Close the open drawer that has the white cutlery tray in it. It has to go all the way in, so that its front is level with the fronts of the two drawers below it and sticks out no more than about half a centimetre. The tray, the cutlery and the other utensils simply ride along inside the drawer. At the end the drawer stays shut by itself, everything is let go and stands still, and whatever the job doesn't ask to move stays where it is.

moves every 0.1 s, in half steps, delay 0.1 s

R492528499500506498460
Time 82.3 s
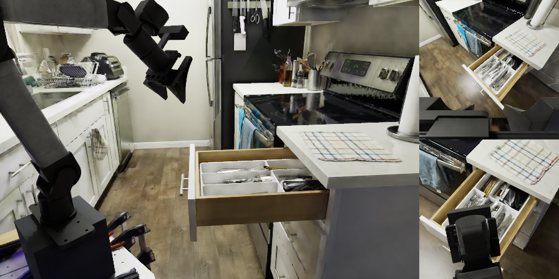C520 R476540440547570553576499435072

R484556498502510496460
R476586496502516496460
R475606489498520498461
R483606492500522496482
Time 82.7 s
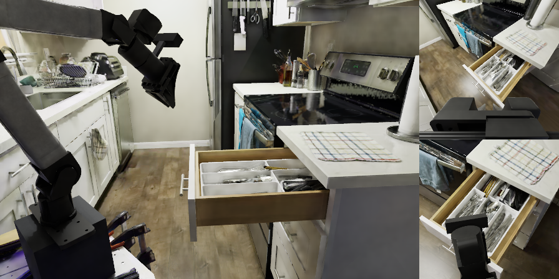C520 R472546441549568554574499433009

R494572495503520494500
R496566496505522492500
R498568498507524491500
R491588493505526490500
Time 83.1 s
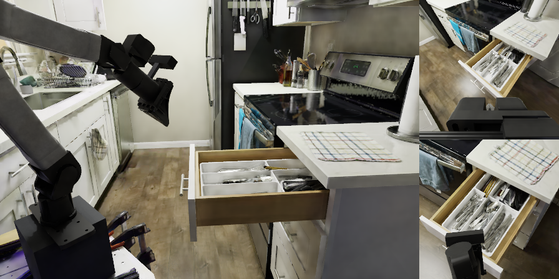C520 R469558440554567551570498428000

R493578489501522494500
R495576489501524494500
R501576492505526490500
R493598491503528492500
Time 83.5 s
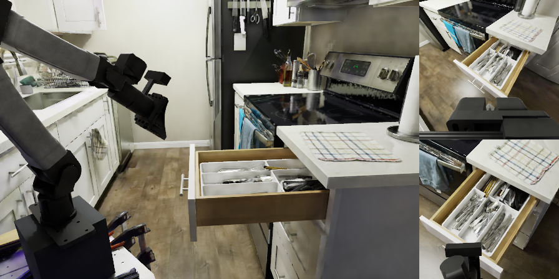C520 R467568440560564548564498423000

R493592485498524496500
R496590483498524496500
R501584488503526492500
R497598488503526490500
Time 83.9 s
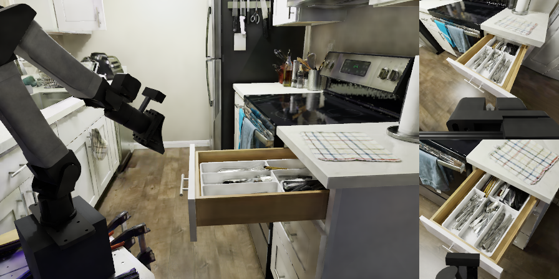C520 R465580440565562544557498418000

R496584483501522494500
R500580482503522494500
R505576488507524491500
R503592488505524490500
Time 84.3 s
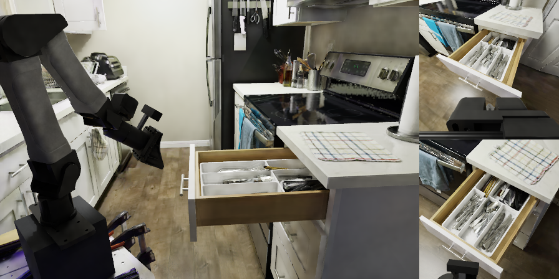C520 R464592440570560538550497413000

R498578480501518494500
R506570480505518492500
R515566489509518491500
R515586489507516491500
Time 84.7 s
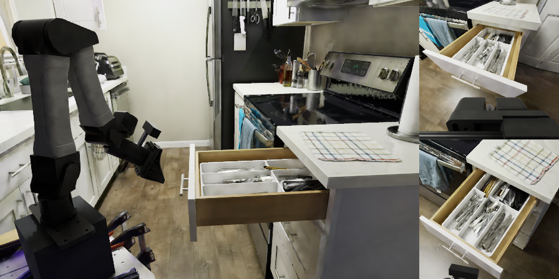C520 R464605439574559533544496410000

R510568483503512494500
R527552491505510494500
R546544501509508493500
R547548497505506494500
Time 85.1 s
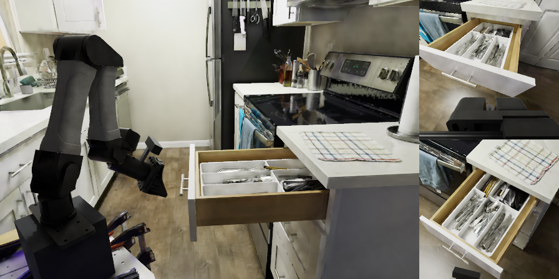C520 R466616439576558531540496408000

R549540493
R546522499
R544512506500494498500
R538516500498492502500
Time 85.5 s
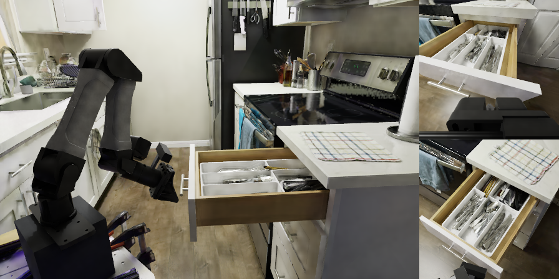C520 R475620439579554528535498406000

R527524491492492503500
R523528486489492505500
R529530487490492503500
R535530487492492501500
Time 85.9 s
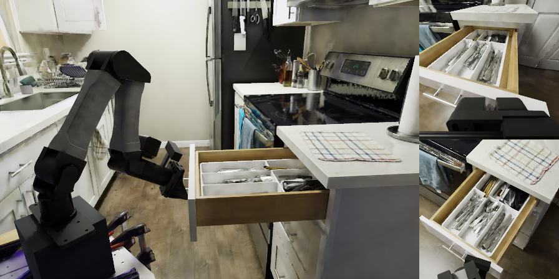C520 R482619441579553530535500406000

R559530488492496499500
R581526492494498495500
R563520490494498495500
R567520491495498493500
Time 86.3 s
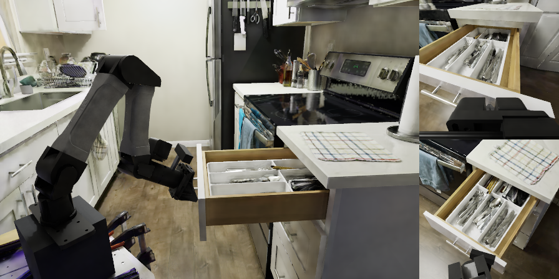C520 R491621441580552531536500407000

R563522490494494495500
R545530490492492499500
R551534489492494499500
R559534490492494499500
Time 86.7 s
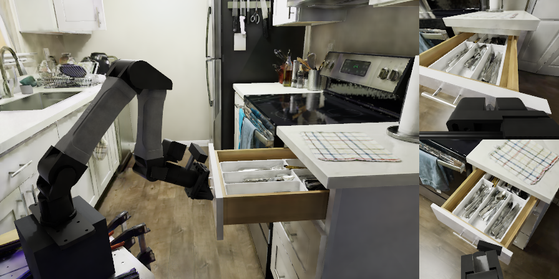C520 R503620442583547531535500406000

R547536491492494501500
R555536489494494499500
R561538490494494501500
R543542488492494503500
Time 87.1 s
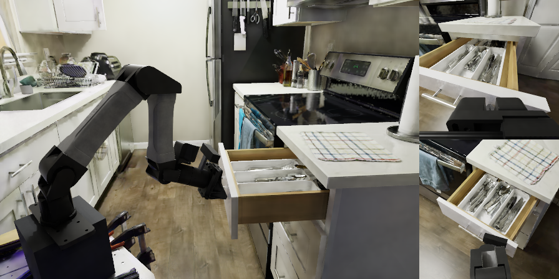C520 R514620443585543531535500406000

R549544489492494503500
R554546487490494503500
R536554485487494507500
R542558486489494509500
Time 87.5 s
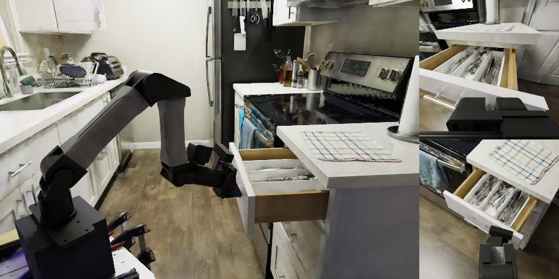C520 R527619444587537532535501406000

R546562484489494509500
R532568485487494511500
R536574481487494513500
R542574482487494513500
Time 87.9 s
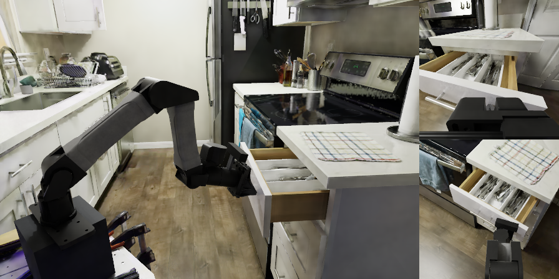C520 R538618446589532533535501406000

R530574483487494513500
R534576481487496513500
R538580482487496513500
R528582483486494515500
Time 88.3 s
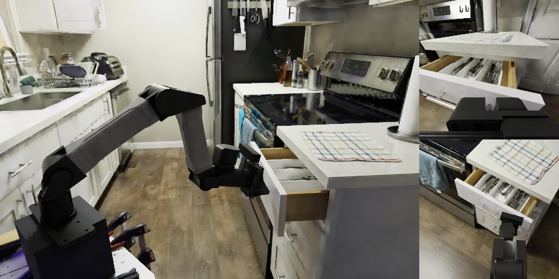C520 R549618446590528534535501406000

R534582481486494515500
R540584480486496515500
R530586483486496515500
R530588483486496517500
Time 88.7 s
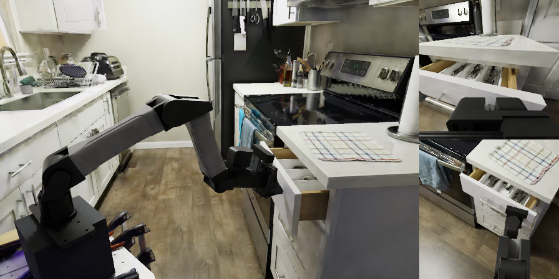C520 R561618447591524534535501406000

R534590483486496517500
R536592485486496515500
R532594481486496517500
R514596477486496519500
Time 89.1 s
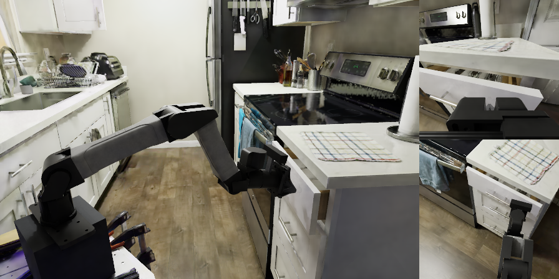C520 R571617448592520534535500406000

R502598478486496521500
R476588480486496521500
R458576480486496521500
R426556479488496521540
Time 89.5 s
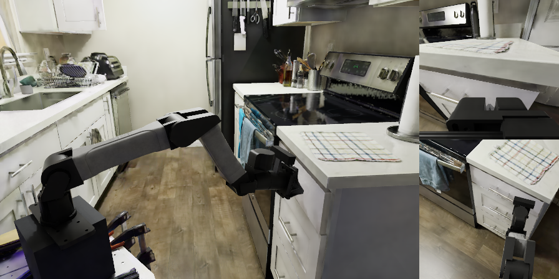C520 R576618448592521534535500406000

R398534478488496519540
R387474485493496509540
R400408500498496496540
R416356516505496486528
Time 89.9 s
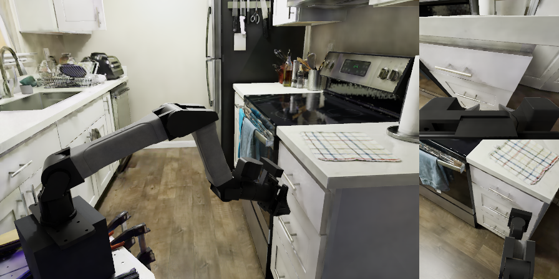C520 R558629441587537533536498407051

R426338515506500482518
R455384506505504486500
R477444494503506492500
R489500485498506502500
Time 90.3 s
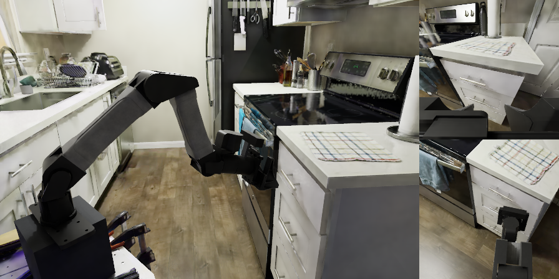C520 R549604446588527538540498408074

R482536478493506509500
R480540478493506511500
R480540478493506511500
R484534482493504509500
